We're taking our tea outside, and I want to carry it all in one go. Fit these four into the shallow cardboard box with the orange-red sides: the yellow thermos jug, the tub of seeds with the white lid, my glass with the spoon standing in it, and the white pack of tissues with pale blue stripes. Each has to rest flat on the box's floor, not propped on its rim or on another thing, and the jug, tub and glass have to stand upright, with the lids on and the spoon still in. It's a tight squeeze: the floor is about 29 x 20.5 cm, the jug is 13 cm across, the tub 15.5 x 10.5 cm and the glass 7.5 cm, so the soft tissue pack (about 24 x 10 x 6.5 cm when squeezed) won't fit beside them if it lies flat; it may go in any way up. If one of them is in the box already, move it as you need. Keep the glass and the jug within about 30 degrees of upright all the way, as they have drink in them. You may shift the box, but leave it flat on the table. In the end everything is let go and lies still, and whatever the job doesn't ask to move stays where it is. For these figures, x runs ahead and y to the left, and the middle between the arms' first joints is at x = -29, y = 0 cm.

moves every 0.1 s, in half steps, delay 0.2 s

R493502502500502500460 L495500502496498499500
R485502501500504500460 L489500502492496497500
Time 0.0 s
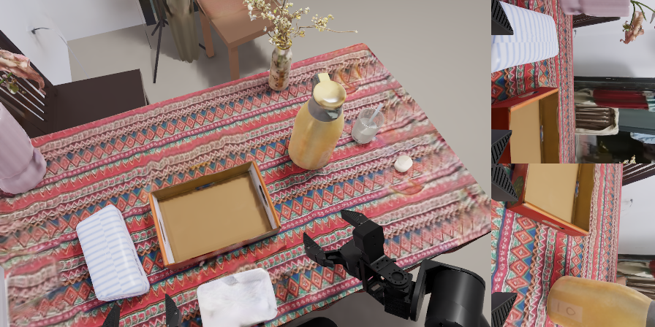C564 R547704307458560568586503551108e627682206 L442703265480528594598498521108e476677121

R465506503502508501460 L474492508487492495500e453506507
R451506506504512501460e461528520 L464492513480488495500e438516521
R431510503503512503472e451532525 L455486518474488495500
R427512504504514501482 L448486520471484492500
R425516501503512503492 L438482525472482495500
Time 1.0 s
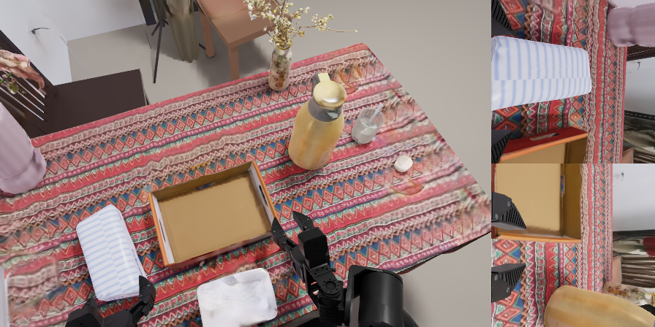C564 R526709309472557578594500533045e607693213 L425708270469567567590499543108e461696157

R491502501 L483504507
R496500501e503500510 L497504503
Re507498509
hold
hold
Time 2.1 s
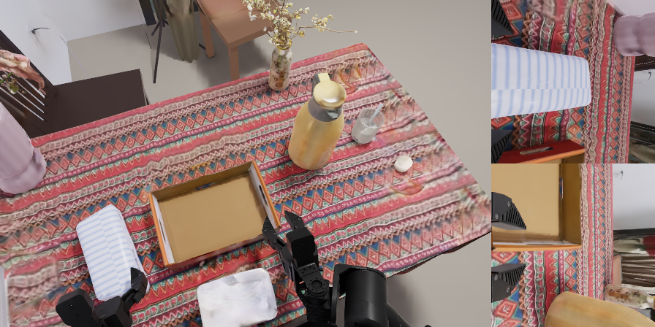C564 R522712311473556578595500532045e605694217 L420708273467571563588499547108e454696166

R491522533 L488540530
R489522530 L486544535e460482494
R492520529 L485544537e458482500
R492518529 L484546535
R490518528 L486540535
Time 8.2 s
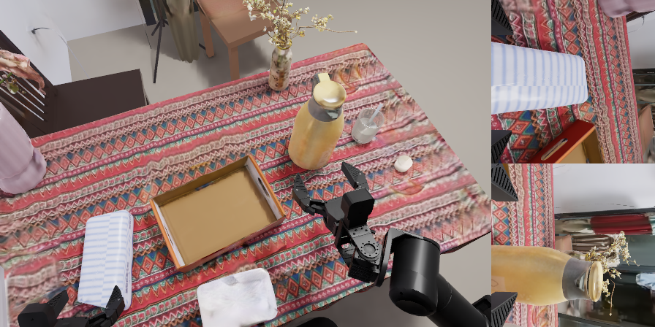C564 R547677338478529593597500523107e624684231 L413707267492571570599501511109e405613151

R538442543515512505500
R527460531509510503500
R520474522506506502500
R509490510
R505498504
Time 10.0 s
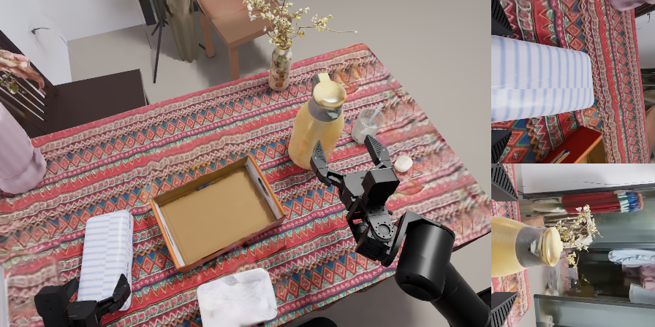C564 R555664347486518597599501514107e624684235 L412720277493571570599500510109e403631157

L493522533
L494512523
L495506515
L497500509502500501462
L498498506500500500462
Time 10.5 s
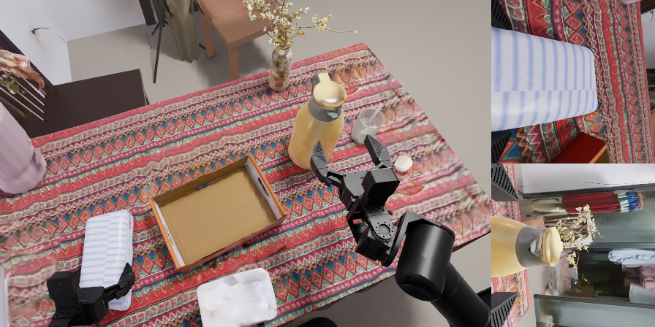C564 R555664347486518597599501514107e624684235 L410726284492571570599500511109e403641162

L499496504500500500466
L499498504500500500478
L499498502500500500480
L499498502500500500480
L499498502500500500480
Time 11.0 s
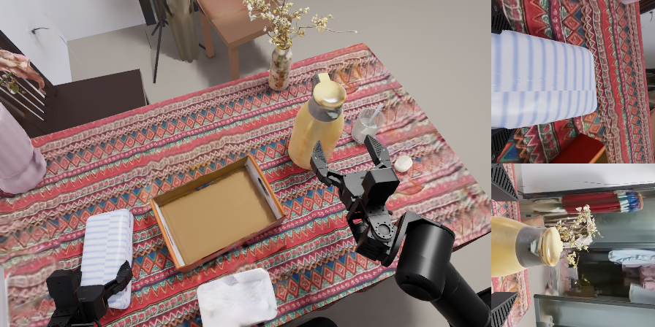C564 R555664347486518597599501514107e624684235 L410726284492571570599500511091e403641162

L499492502
L499486502
L499468502501502504490
L501450504502504507490
L503430510502510513490
L505422510499516521490
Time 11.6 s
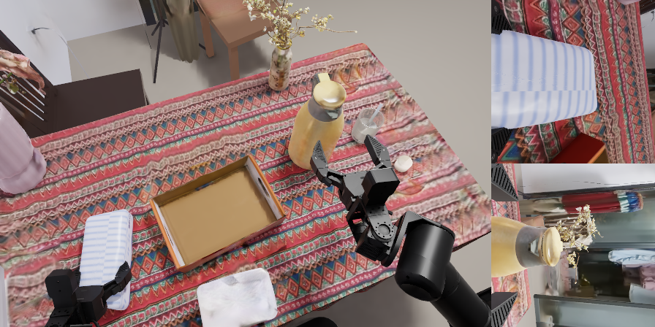C564 R555664347486518597599501514107e624684235 L410722283492572569600502509090e403639161

L505412515500524530490
L507408517500530536490
L511410517497532539490
L515408518498532542490
L522416522499534540490
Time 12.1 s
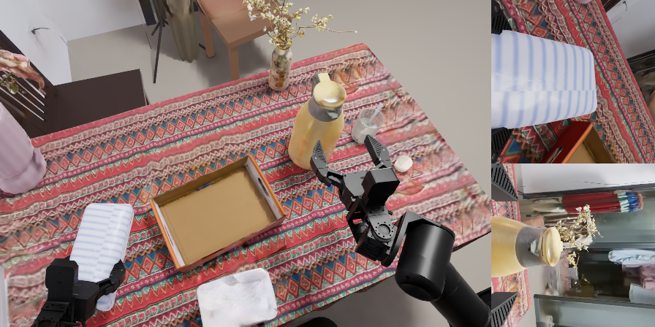C564 R555664347486518597599501514107e624684235 L411704284487573568595529487090e402634162

L526426524497534539490
L531440528494534540490
L536446532494534540490e500538555
L543458528492534540490
L544464526491534537490
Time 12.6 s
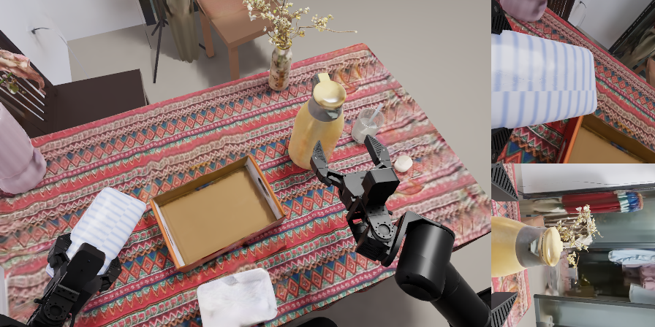C564 R555664347486518597599501514107e624684235 L416689290481571568570558458090e401636170

L544468526489534538490
L540468525488534540490
L546476527488536540490
L544482530488534540490
L544490532484534539490
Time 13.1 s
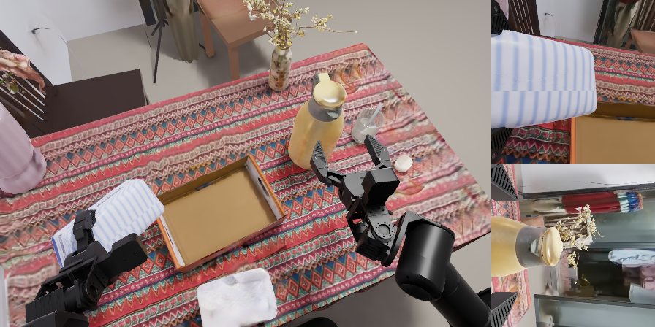C564 R555664347486518597599501514107e624684235 L426680296476570567530571436090e402636185

L545492535484534539490
L542492536486532540490
L545494535484532539490
L542494536484532539490
L542492538486532540490
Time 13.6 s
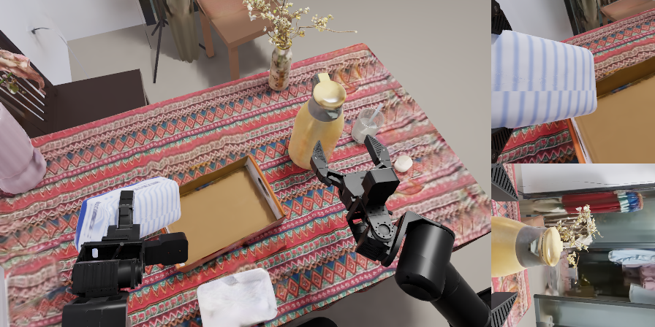C564 R555664347486518597599501514107e624684235 L439679304471571564484563424090e405628201

L542494538484532539490
L542496538484532539490e532476560
L539500539484532539490e535480557
L542510536480532538490
L541512535480532538490
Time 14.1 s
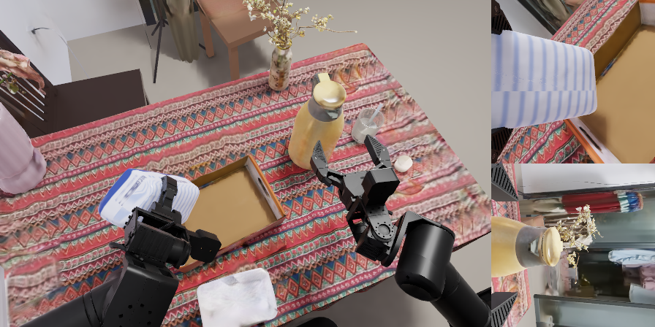C564 R555664347486518597599501514107e624684235 L450680313466570563443538427090e413620217

L538514537480532538490
L533522533481530536490
L530524530482526532490
L522536522484522528490
L517542519487520525490
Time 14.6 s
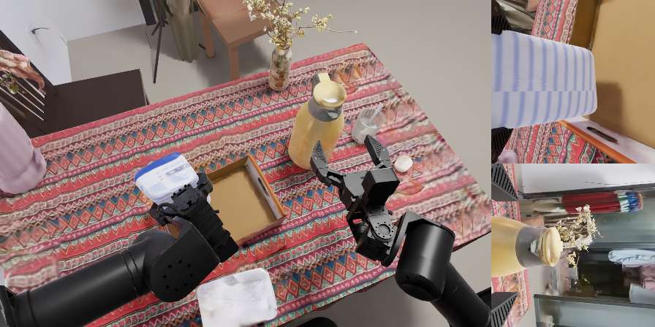C564 R555664347486518597599501514107e624684235 L461686321461570560418503443090e424615231

L507544511489516519490
L504544506491512514490e517522517
L501532503495508509490e509522510
L502524501496504505490
L501510503
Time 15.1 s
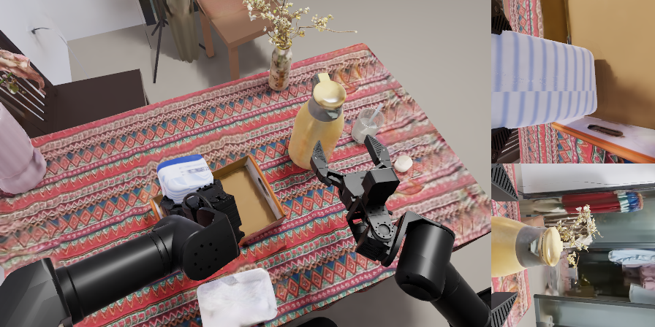C564 R555664347486518597599501514107e624684235 L464696323458569559412485455090e432616237

L500506500
hold
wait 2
R499502510 L497502501
R497504520 L494504504
R493506544500500500492 L486506510
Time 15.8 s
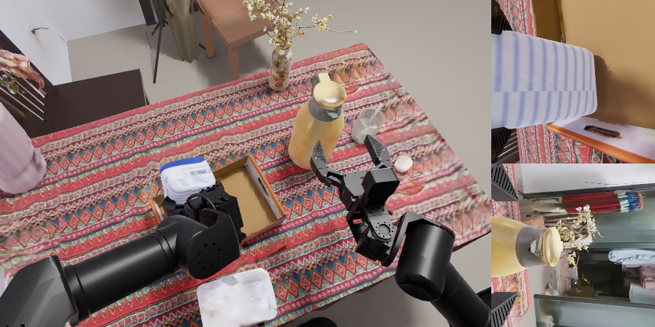C564 R555664347486518597599501514107e623684235 L464697324458568559412484456090e433617238

R491508562500500500492 L481510512
R492508571502500501493 L478510514
R489506573 L479512512
R492504548 L485508507
R492502542 L490508503
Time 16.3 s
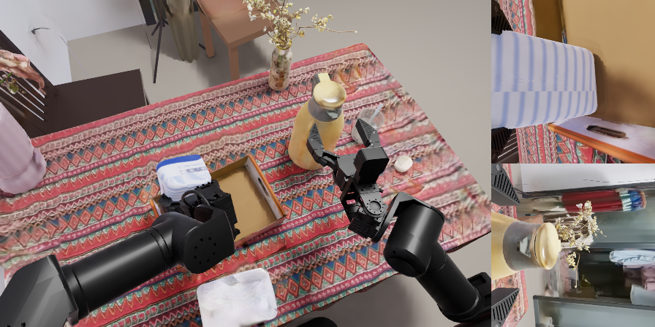C564 R554667360486518597599501514100e620684242 L461699326458568560412484456090e433618238

R491504544 L494508504
R493504544 L495508502
R495500528 L497504501
R495500521 Le494512498
R495500521 L499502502e494512498
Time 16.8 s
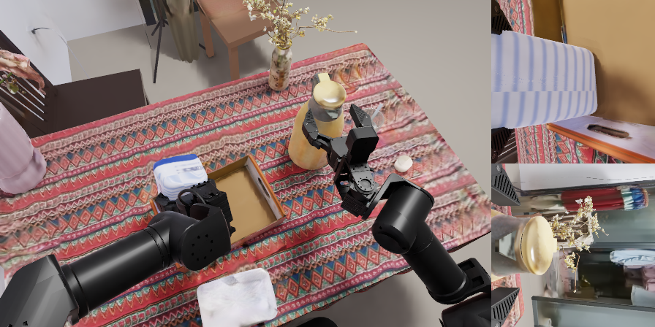C564 R552669371486518597599500514100e616683249 L458701327458568559412484456090e432619238

R495500521
R496500518
R497500516 L501498503
R496498511 L500500500
R496498511
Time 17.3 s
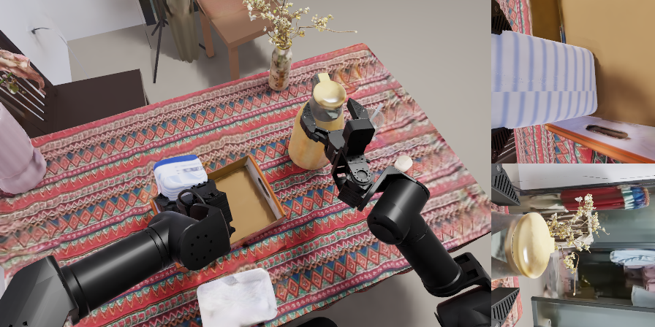C564 R552670376486518597599500514100e614683252 L458701327458569559412484456090e432620238

R495500513
R496500511
R496498505
R497496501
R498496499
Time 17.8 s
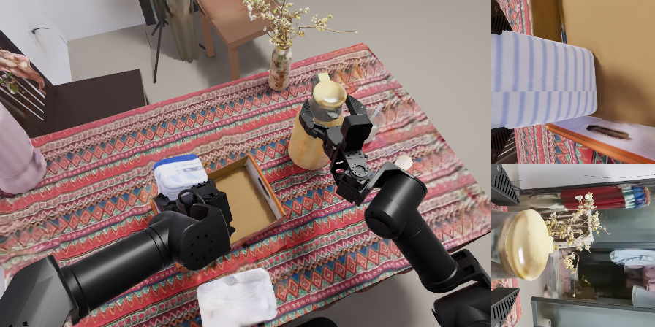C564 R551670379486518597599501514100e613682253 L458701328458568559412484456090e432620238

R498496499
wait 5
R500500500500500500460 L500506500
R500500500500500500460 L500510500
R500500500500500500460 L500510500498500499519
R500500500500502500462 L500510500498502499519
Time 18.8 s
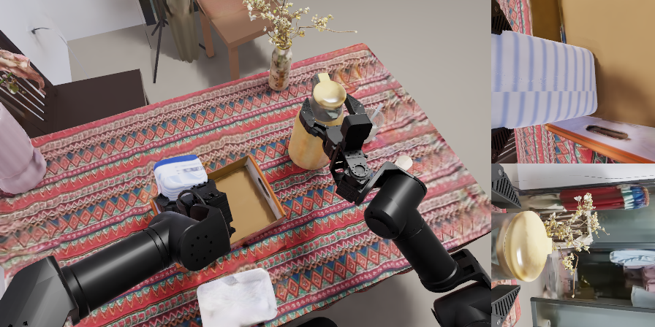C564 R551670379486517597599501514077e612682254 L458701328458568560412484456090e432621238

R502500501500502500465 L501508498498502499516
R500500500500500500465 L499504497500500500508
R500500500500500500465 L499504497
L499506497
L499506497
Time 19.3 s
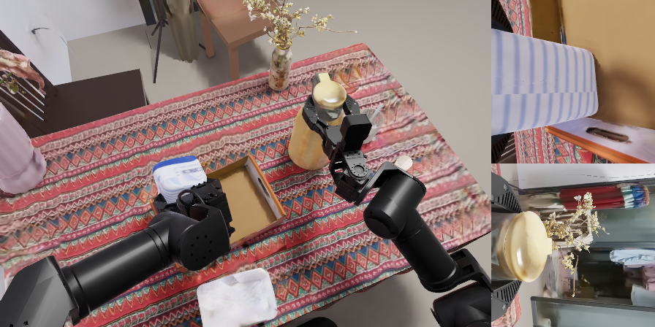C564 R551670379487517598599501513075e612682254 L459702328458568560411485456109e432621238

L499504497
R500492500 L502496494
R498486499 L505490491
R496464499 L515476482
R495442496 L521462476
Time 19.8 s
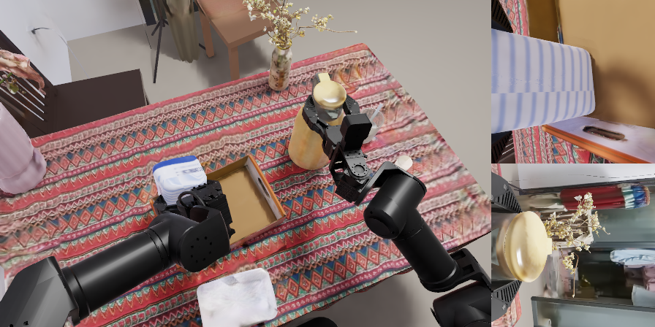C564 R551670378487518597599500513075e612682255 L459702326458569559412484456109e431621237

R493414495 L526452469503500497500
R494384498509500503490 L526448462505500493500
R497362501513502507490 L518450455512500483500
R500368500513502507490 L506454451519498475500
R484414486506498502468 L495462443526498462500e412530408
